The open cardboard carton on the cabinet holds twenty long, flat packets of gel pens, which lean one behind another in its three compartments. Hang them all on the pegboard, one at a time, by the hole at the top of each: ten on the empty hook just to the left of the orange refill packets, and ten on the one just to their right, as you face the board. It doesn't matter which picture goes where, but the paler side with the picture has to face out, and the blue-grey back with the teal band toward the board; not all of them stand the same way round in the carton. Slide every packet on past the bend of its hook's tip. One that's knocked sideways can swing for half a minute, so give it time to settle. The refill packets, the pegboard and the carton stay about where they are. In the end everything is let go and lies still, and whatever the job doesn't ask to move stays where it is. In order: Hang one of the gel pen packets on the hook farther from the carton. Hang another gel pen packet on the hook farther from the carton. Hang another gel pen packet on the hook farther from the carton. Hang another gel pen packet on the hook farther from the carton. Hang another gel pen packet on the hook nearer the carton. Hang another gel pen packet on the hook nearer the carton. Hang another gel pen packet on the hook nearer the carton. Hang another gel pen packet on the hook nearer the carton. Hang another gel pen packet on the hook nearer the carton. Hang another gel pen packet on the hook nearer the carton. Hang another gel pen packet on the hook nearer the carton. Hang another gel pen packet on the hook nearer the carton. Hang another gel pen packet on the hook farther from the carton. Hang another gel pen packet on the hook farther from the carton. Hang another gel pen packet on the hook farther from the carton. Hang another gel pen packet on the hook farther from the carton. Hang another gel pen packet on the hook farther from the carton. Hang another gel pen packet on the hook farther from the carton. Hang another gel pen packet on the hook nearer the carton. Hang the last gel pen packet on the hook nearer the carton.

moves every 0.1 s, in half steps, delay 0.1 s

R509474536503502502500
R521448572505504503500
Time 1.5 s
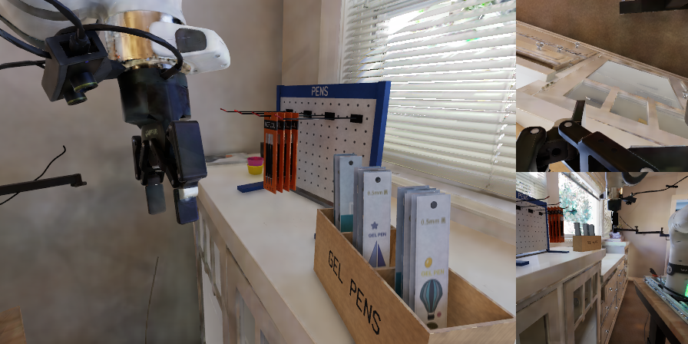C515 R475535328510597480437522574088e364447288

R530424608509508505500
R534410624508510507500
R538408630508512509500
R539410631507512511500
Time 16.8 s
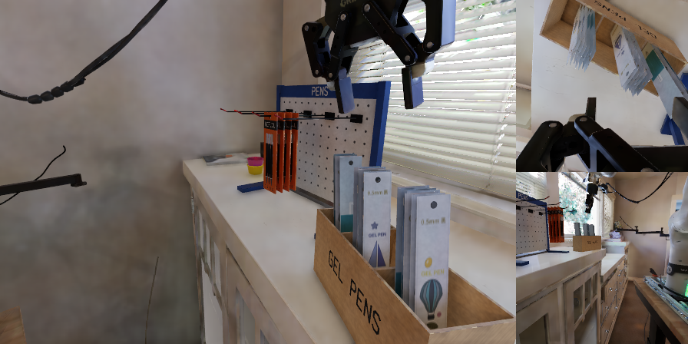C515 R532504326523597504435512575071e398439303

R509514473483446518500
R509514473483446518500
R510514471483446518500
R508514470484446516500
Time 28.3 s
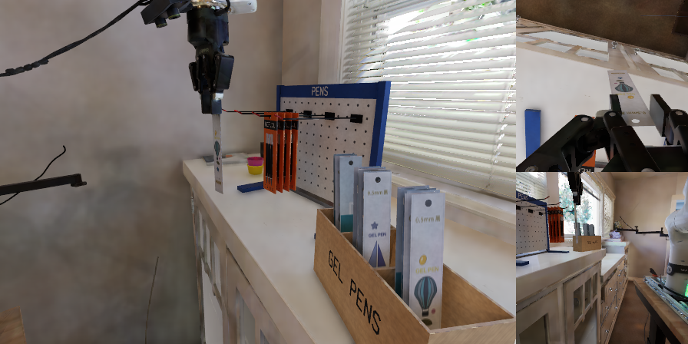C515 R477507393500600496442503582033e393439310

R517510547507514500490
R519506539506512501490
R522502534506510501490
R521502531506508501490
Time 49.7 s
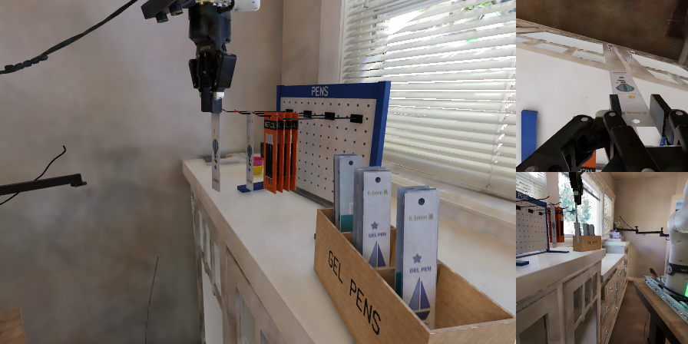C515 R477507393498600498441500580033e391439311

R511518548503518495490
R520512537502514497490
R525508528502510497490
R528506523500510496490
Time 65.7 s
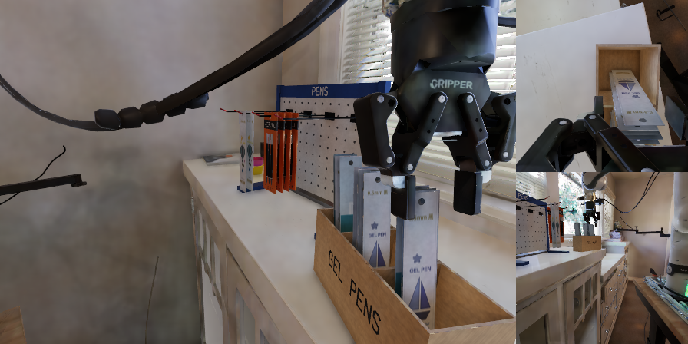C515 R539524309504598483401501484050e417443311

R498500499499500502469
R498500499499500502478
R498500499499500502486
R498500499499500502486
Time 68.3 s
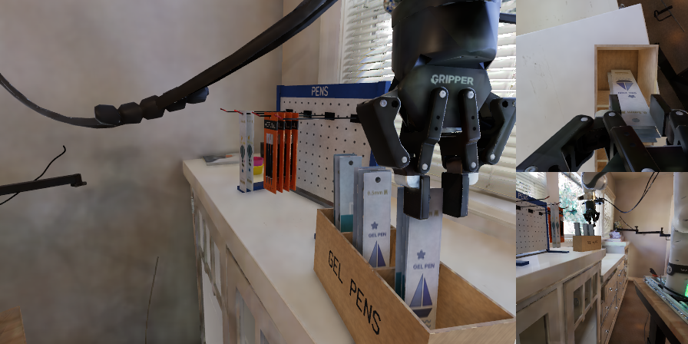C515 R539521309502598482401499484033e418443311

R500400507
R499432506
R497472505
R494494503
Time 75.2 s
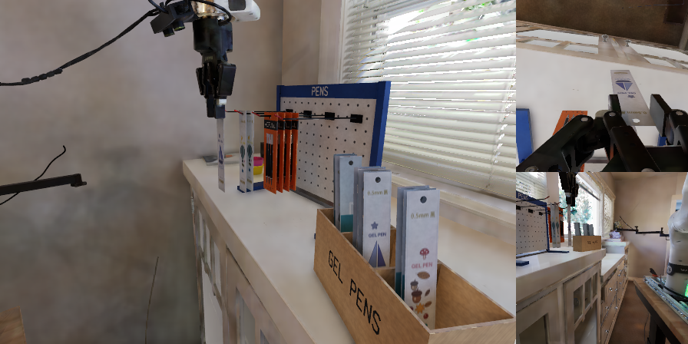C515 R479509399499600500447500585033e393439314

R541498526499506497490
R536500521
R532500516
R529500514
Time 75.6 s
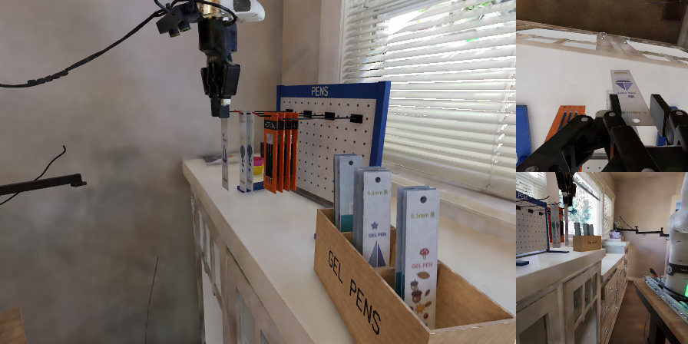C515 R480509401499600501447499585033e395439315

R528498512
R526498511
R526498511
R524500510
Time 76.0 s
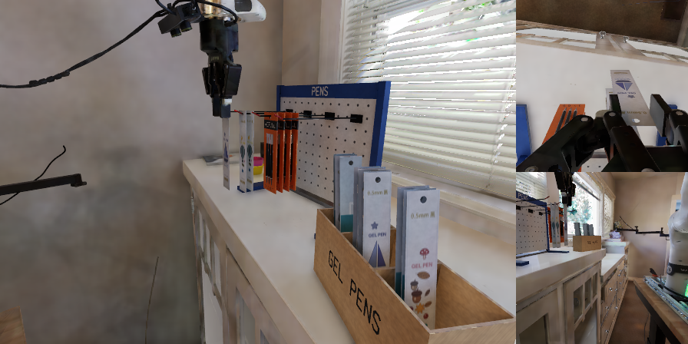C515 R481509401499600501448499586033e396439316

R519502507
R511502504
R503500502
hold
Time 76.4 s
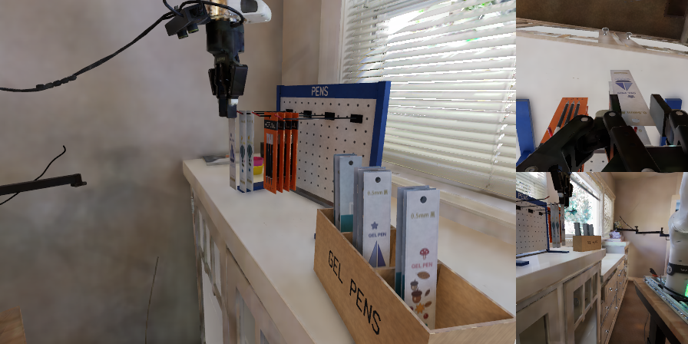C515 R484509402500600500449500586033e398440318

R497498498
R497498498
R496500495
R498500496
R498500496
R498500496
R498500496
R498500496
R498500496
R498500496
R498500496
R498502496
R498502496
R498502496
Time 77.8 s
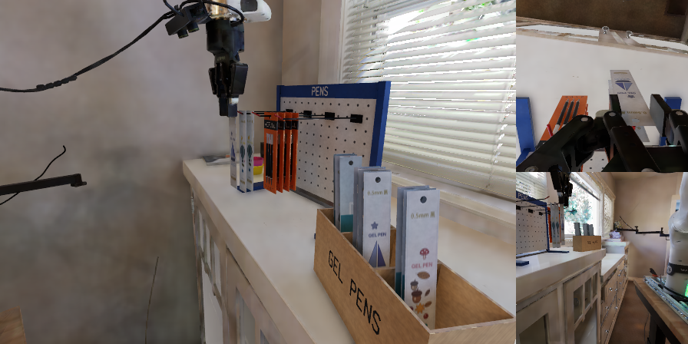C515 R484509402500600500449501586033e398440318

hold
hold
R505500503
R510500506
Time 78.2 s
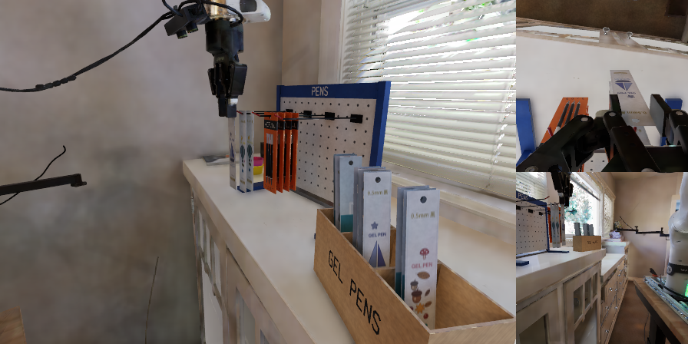C515 R484509402500600499449501586033e398440317

R516500509
R517500510
R516500512
R515500513
R515500513
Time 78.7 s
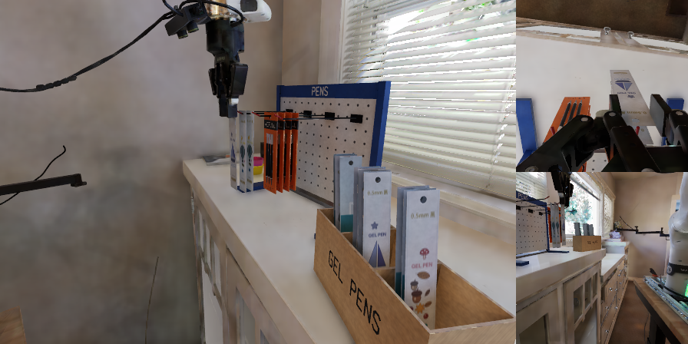C515 R484509402501600499449501586033e399440318

R515500513
R514500512
R510500510
R505500507
R502498504
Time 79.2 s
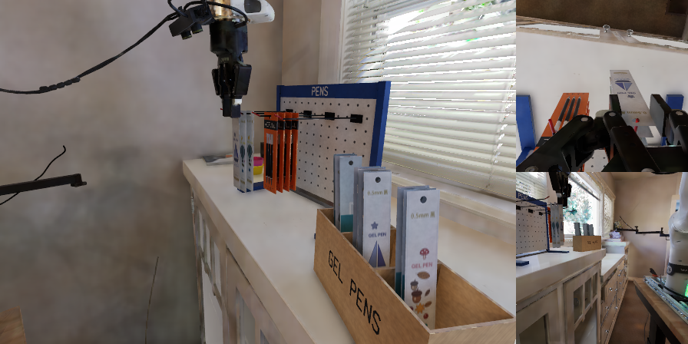C515 R486509403500600500449500586033e400440318

hold
R497496498
R497496498
R497496498
R497496498
R497496498
R497496498
R497496498
R497496498
R497496498
R497496498
R497496498
R497496498
R497496498
R498498499
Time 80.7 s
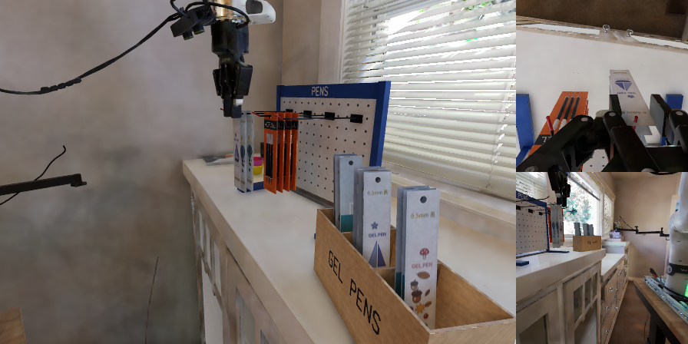C515 R486509404500600499449501586033e401440319

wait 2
R505502503
R512508507
R519510511
R524514514
R531514518
R536516521
R540516523
R541514526
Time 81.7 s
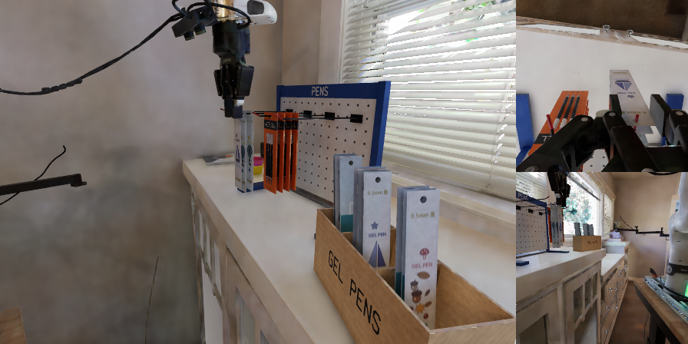C515 R487510404500600499449501586033e402440320

R541512526
R541510529
R536508526
R533506524
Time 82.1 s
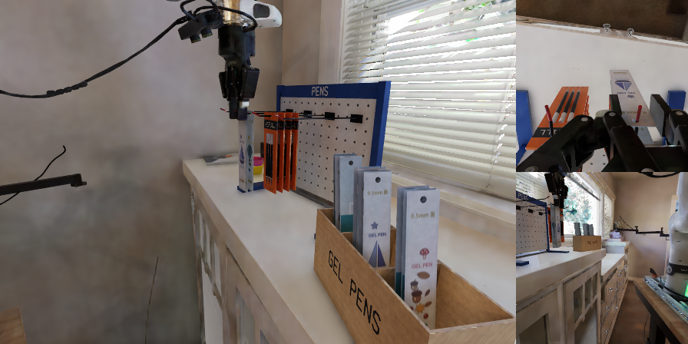C515 R489511405499600499449501586033e404441321

R533508524
R531508523
R531508523
R531508523
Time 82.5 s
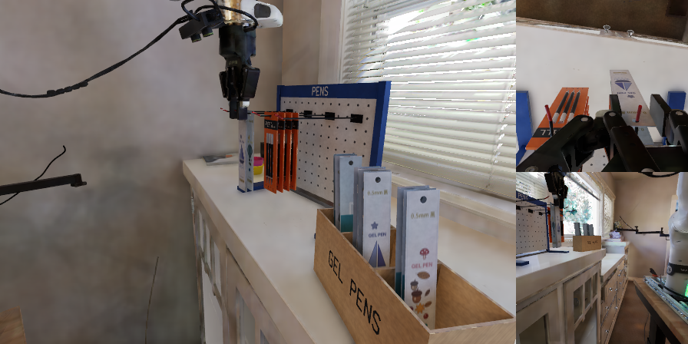C515 R489510405499600498449501586033e405441321

R531508523
R531508523
R531508523
R531508523
R531508523504500498517
R531508523504500498517
R531508523504500498517
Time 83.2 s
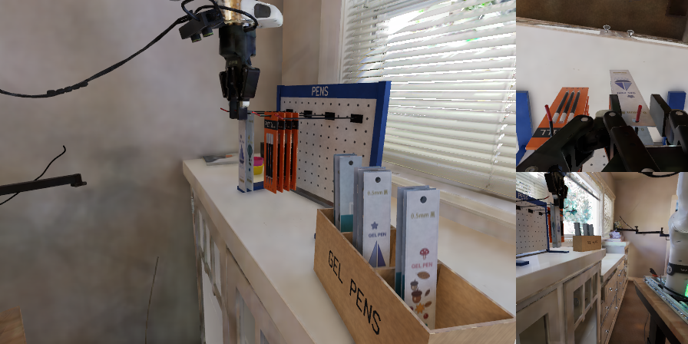C515 R490510405499600499449501586041e405441321

R527512518503500499509
R516520512
R508520507
R501514503
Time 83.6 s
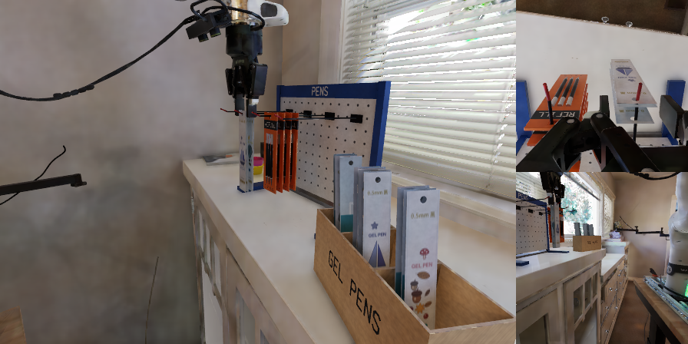C515 R493511408500600500449500586050e407442323

R497504501
R495496497
R495494497
R495496497
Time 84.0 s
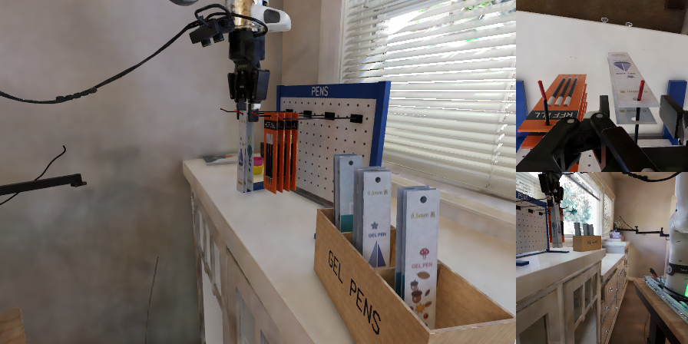C515 R494512408500600500449500586050e409442323

R493496496
R493478496
R493458496
R493432496
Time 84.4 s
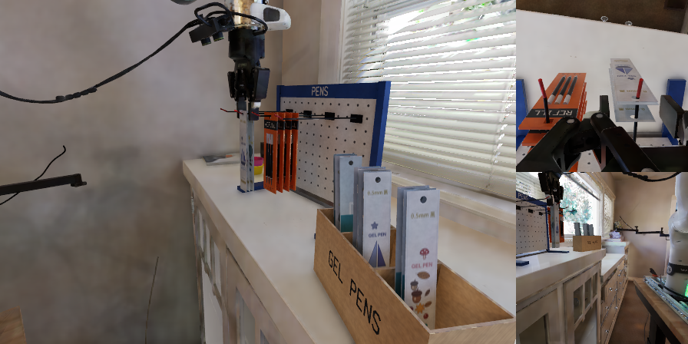C515 R494510408500600501449499586050e408442323

R492416493
R502434464496490502520
R513462438494478503520
R523488412493470505518
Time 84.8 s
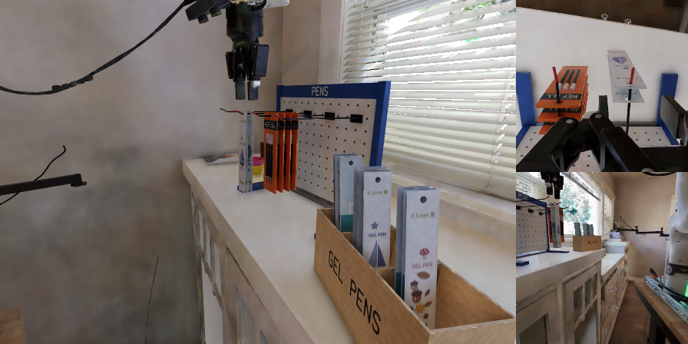C515 R494499406501600501445500584061e408442322

R519500423493476505509
R519504416494474506500
R514506411493470505500
R514506400493466505500
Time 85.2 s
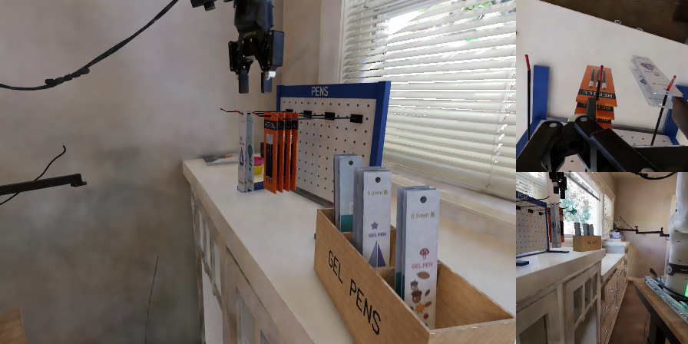C515 R499499396500600498434502575070e407441320

R507506416494474506500
R506506413494474506500
R508506410494470506500
R512506400493466505500
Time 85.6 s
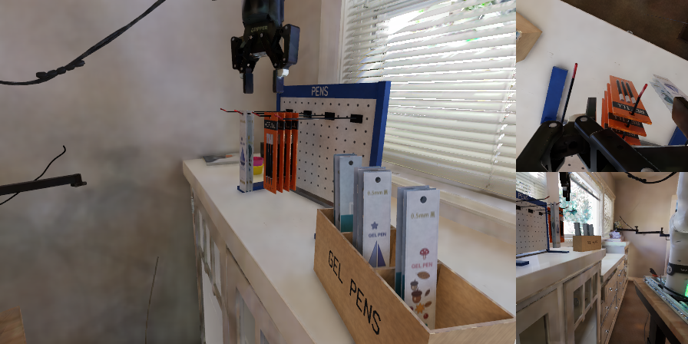C515 R503499384500600496424502565070e406441318

R506506418495474504500
R507506416495474504500
R506506413495470504500
R511508402494466503500
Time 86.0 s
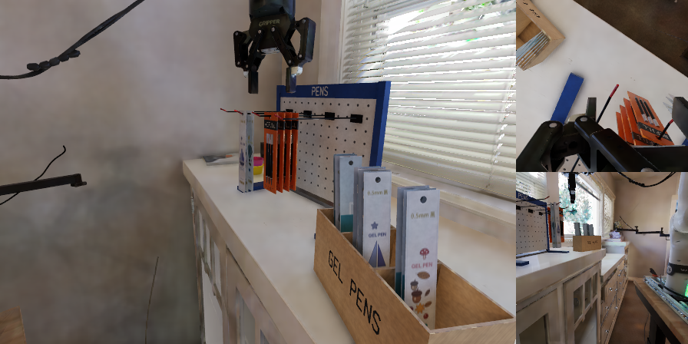C515 R506499373500600493415503553070e404440316

R505508420495474504500
R510510418495474504500
R514512416495472504500
R521514408495468504500
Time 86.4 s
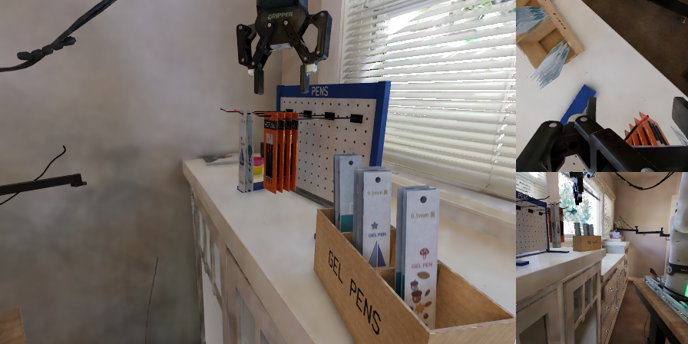C515 R510499361500600490408504540070e403440314

R516512424497476505500
R521516424498476503500
R526518423496474502500
R533522415496470502500
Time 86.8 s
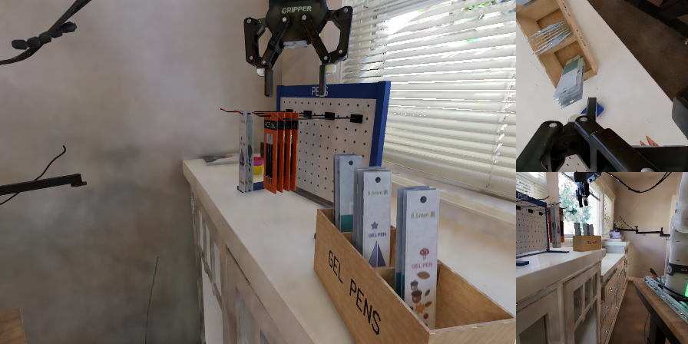C515 R514500350499599488404503528070e403440313

R528520435497476501500
R534524437499478502500
R540528435499476502500
R549532427499474502500
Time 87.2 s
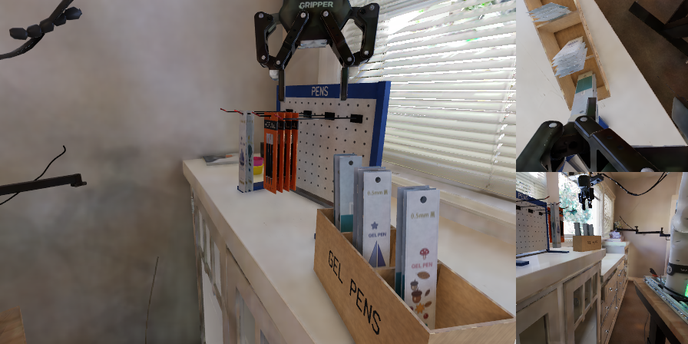C515 R518502340500599486401502516070e404440311

R540528442499480502500
R544532440499480502500
R549532440497478501500
R556534431497476501500
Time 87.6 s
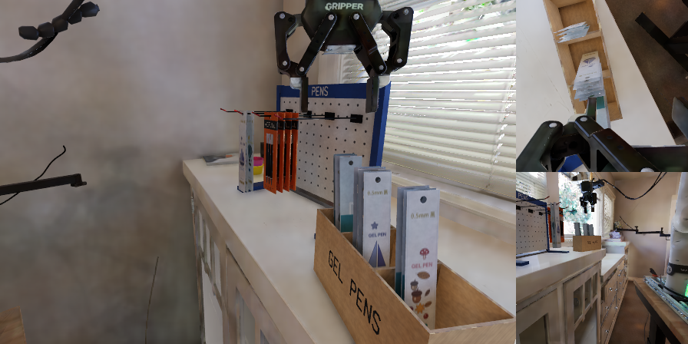C515 R524505330501599485400502505070e407440311

R545528447499482502500
R548530445499482502500
R553528441499480502500
R561530431497476501500
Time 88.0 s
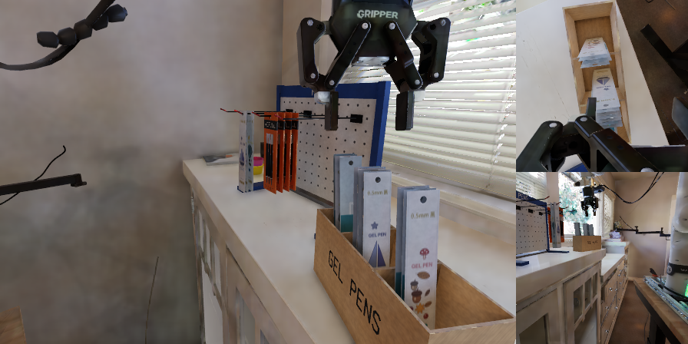C515 R529509322502599484400501495070e410441311

R550524446497482501500
R543534453499488502500
R536540466500490500500
R533544471500492500500
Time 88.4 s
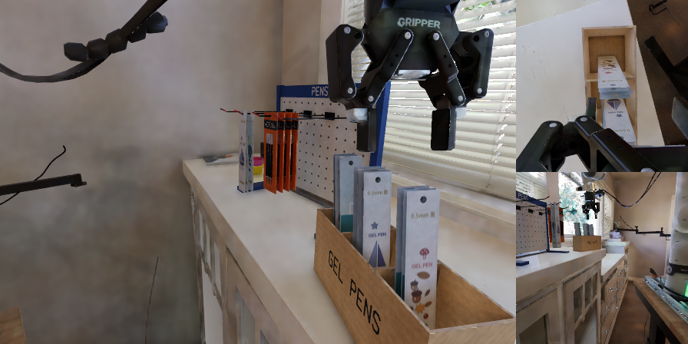C515 R535513314502598483401500487070e414442311

R527542474500492500500
R518542481
R511538485
R505536487
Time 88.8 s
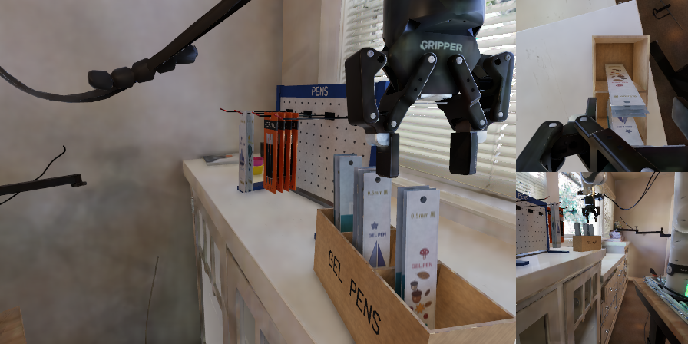C515 R538518312503598482401500484070e416443311

R504532489
R503532488
R503530488
R503532488
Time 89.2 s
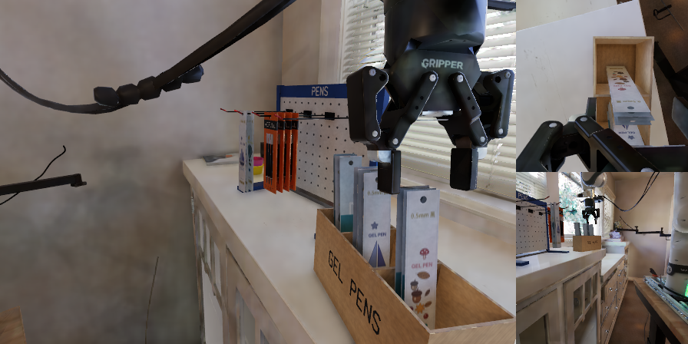C515 R538521311503598482401500484070e417443311

R503528488
R503522490
R503516490
R502512492
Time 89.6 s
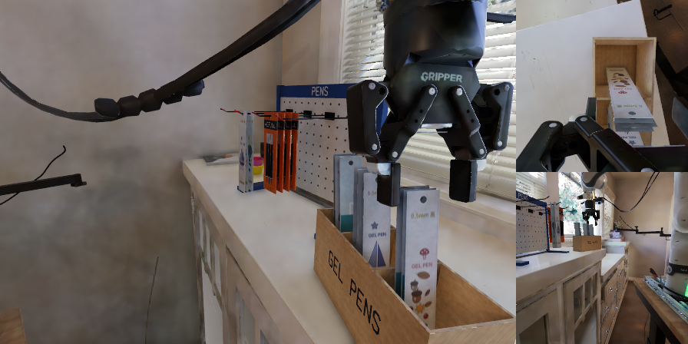C515 R538523311503598482401500484070e417443311

R502512492
R502512492
R502510492
R501508494
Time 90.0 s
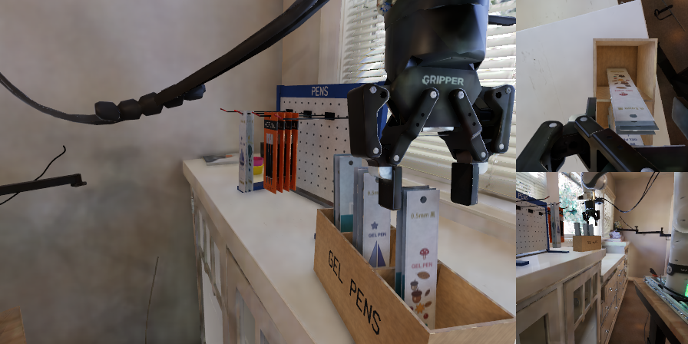C515 R538524310503598483401500484070e417443311

hold
hold
hold
R500498504
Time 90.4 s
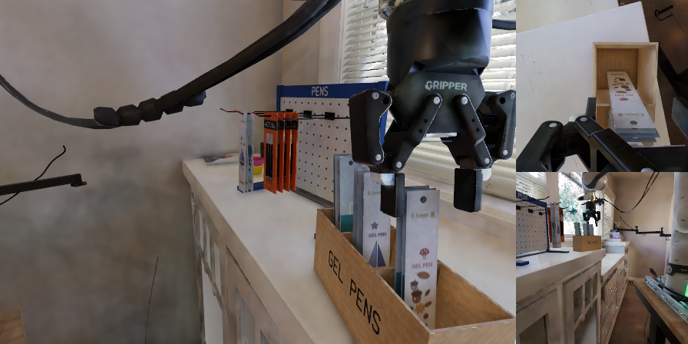C515 R538524310503598483401500483070e417443311

R500498504
R500498504
R500498504
R500498504
R500498504
R500498504
R500498504
R500498504
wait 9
R498500499500502500460
R498500499500502500460
R498500499500502500460
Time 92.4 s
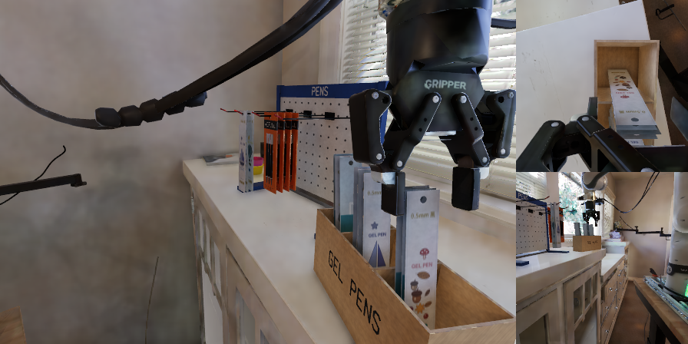C515 R538524310503598483401500483059e417443311

R498500499500502500461
R498500499500502500470
R498500499500502500479
R498500499500502500486
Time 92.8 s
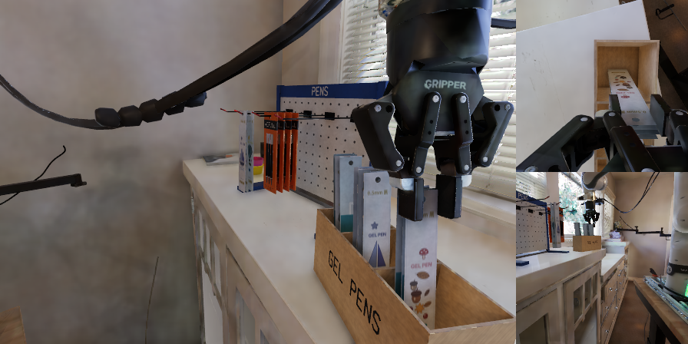C515 R538524310503599483401500484033e417443311

R498500499500500500486
R498500499500500500486
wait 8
R499488497
R500474496
R498426499
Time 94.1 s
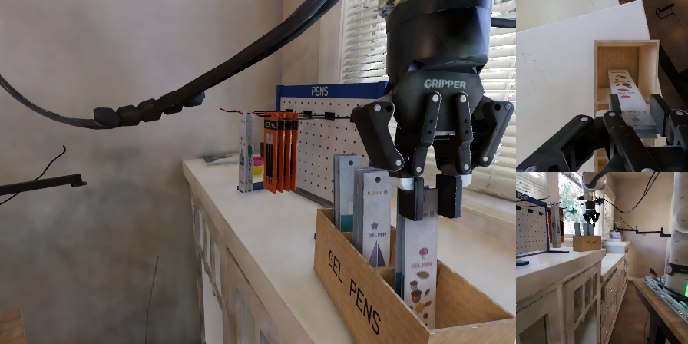C515 R538523310504599483401501484033e417443311

R499384506
R500398507
R502430508
R503472506
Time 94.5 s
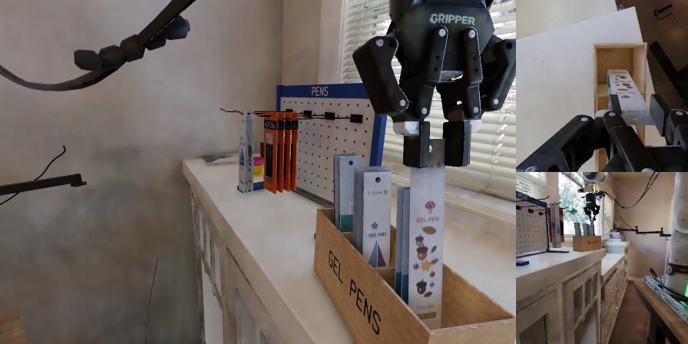C515 R537509310505598483401502486033e415442310

R504498505
R504506505500496504490
R507506504500496504490
R507504504
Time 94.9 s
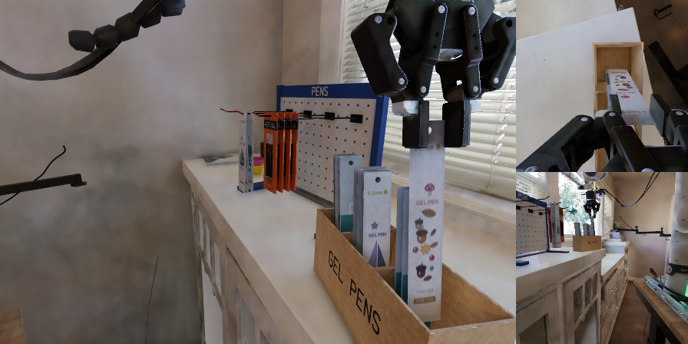C515 R537509310504599483401501485033e415442310

R510502503
R508498502
R504498500
hold
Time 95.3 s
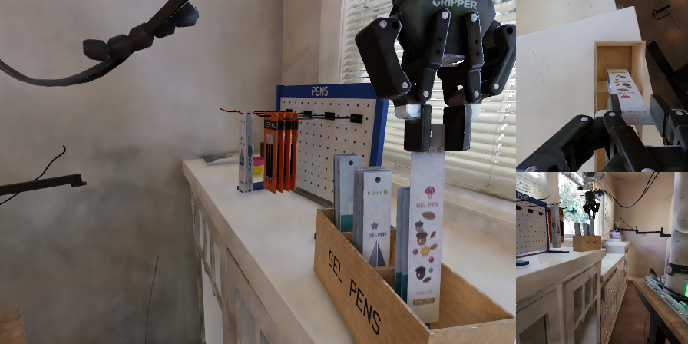C515 R538509311503599483401500484033e416443311

hold
hold
hold
R498454503
R495408509
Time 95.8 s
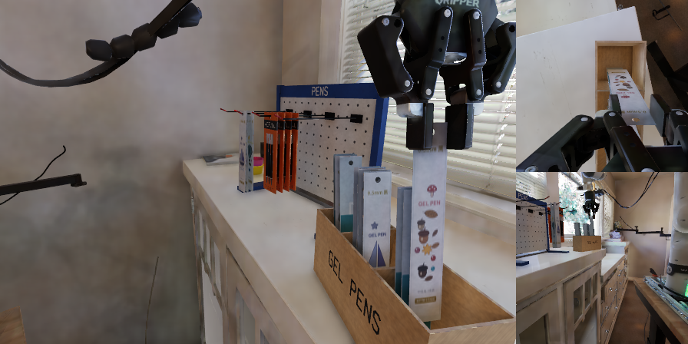C515 R538508311502599483401500484033e417443311

R472400505499510497490
R449412500500522496490
R441444498501526494490
R422468499501532494490
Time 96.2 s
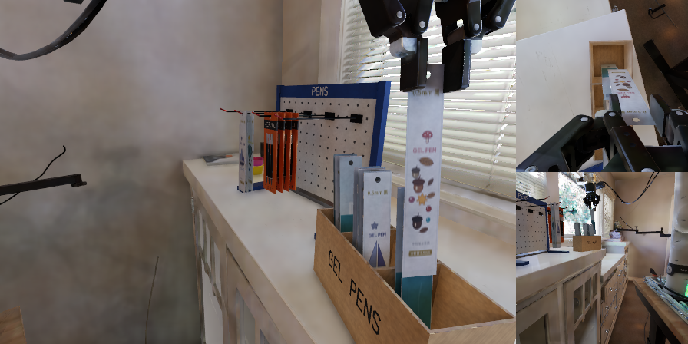C515 R534494311502599483401500490033e414442310

R407484501500538493490
R407496504500536493490
R411506527500534493490
R419514548500532493490
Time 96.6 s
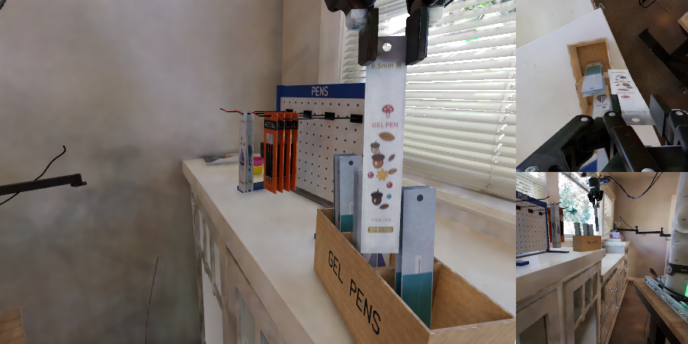C515 R524491312501599485400502506033e406440309

R422522566500532496490
R442522552500524496490
R445522556500524496490
R445524558502526497490
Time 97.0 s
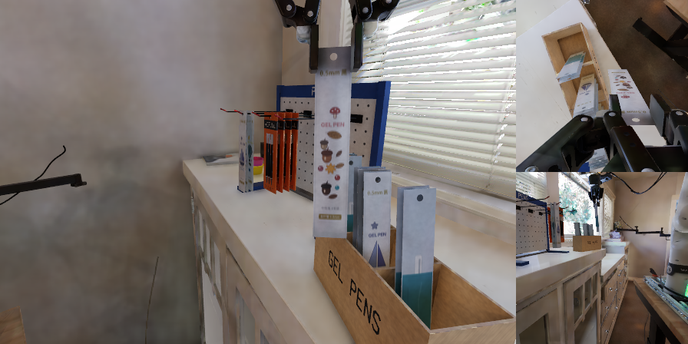C515 R516493322500599485402503518033e400439308

R440524572503530495490
R451520557502524497490
R450520559501524494490
R449520560503526495490
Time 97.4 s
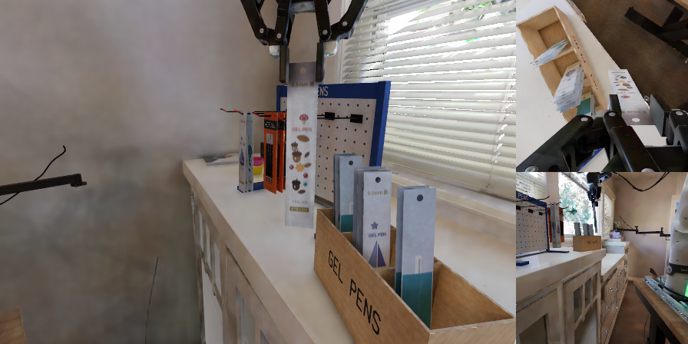C515 R510495332499599487404503528033e397439308

R443522571503530495490
R453520554501524494490
R453520556501524494490
R451522560501526494490
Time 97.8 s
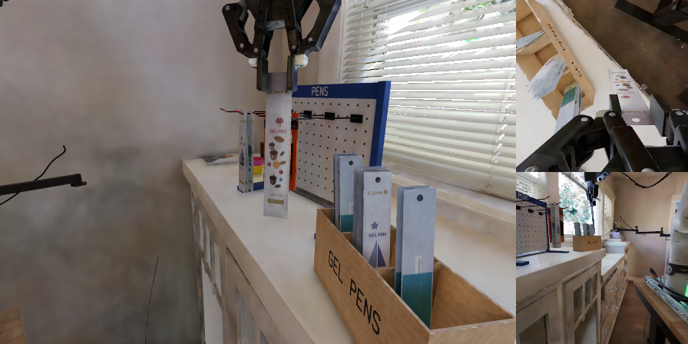C515 R504497342498599489408502539033e394439309

R447524571504528493490
R457522554502524492490
R458522557502524492490
R458524561502526492490
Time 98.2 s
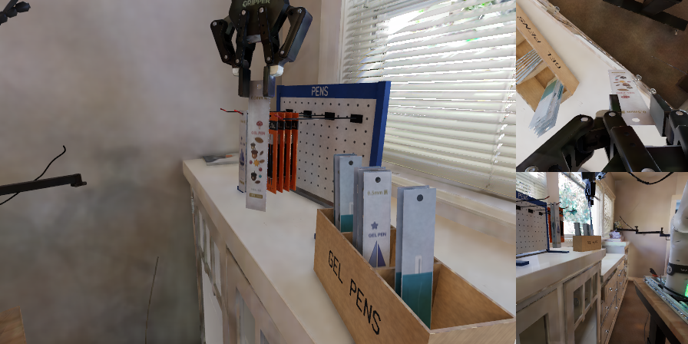C515 R498499352496599490412501548033e392439309

R454526571503530490490
R463522555503524490490
R461522556503524490490
R459524559503526490490
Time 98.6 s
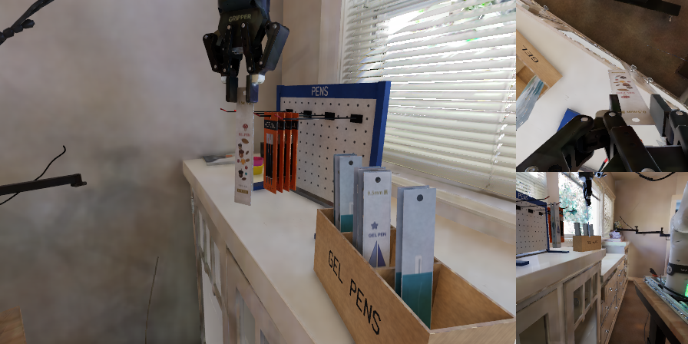C515 R493501362496600493418501557033e390439310

R454526568505530491490
R463524552502524492490
R462524554502526492490
R461524559502528492490
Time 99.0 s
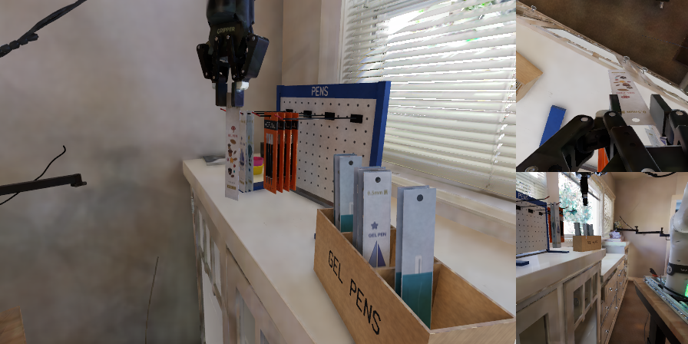C515 R487503372496600495424501565033e389439310

R455526569502530492490
R464522553502524492490
R465524556502524492490
R468526563504528493490
